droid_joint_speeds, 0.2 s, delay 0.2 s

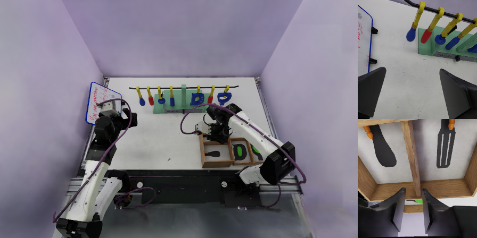R joints 32 82 70 -77 -2 -51, 197 -206 142, 0 5 -100, 99 -12 -1, 26. L joints -7 38 40 -18 -2 -18, 279 267 254, 96 -8 -26, 0 -96 28, 88. Camera -165 7 950, 52 1 -86, 0 -100 -1

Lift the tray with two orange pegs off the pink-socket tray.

[0.04, 0.03, 0.02, 0.01, 0.00, -0.06, 0.71, 0.00, 0.00, 0.00, 0.00, 0.00, 0.00, 0.00]
